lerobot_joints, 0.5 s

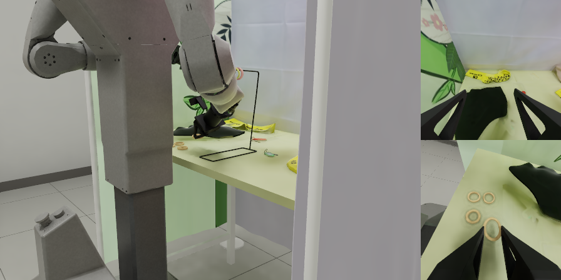R joints 8 -27 42 98 24 -5 48, 275 60 54, -3 74 -67, 98 16 14, 31. L joints -31 3 3 -125 5 27 1, 442 242 273, 92 -2 -39, 0 -100 4, 89. Camera -518 -1061 338, 59 78 -22, 80 -60 -1
{"right_j1.pos": 8.0, "right_j2.pos": -26.9, "right_j3.pos": 42.3, "right_j4.pos": 97.8, "right_j5.pos": 23.9, "right_j6.pos": -4.8, "right_j7.pos": 48.2, "right_grip.pos": 35, "left_j1.pos": -31.1, "left_j2.pos": 2.7, "left_j3.pos": 2.6, "left_j4.pos": -125.3, "left_j5.pos": 5.4, "left_j6.pos": 27.1, "left_j7.pos": 1.0, "left_grip.pos": 99}

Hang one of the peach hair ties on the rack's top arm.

{"right_j1.pos": 20.3, "right_j2.pos": -38.4, "right_j3.pos": 35.8, "right_j4.pos": 104.3, "right_j5.pos": 26.6, "right_j6.pos": 13.4, "right_j7.pos": 27.7, "right_grip.pos": 35, "left_j1.pos": -31.2, "left_j2.pos": 2.8, "left_j3.pos": 2.9, "left_j4.pos": -125.5, "left_j5.pos": 5.5, "left_j6.pos": 27.2, "left_j7.pos": 1.1, "left_grip.pos": 99}
